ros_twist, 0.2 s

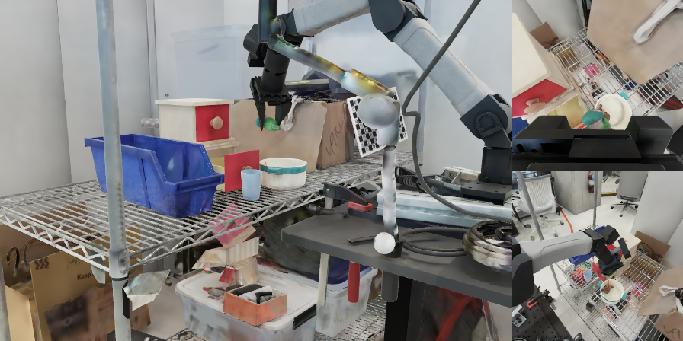R 546 -14 159, 48 -29 -83, -55 -84 -3, 34. Camera -223 885 283, 66 -73 -20, -74 -67 0

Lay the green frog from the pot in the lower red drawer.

twist: {linear: {x: 0.017, y: 0.100, z: 0.078}, angular: {x: -0.13, y: -0.24, z: 0.68}}
gripper: {position: 0.010}
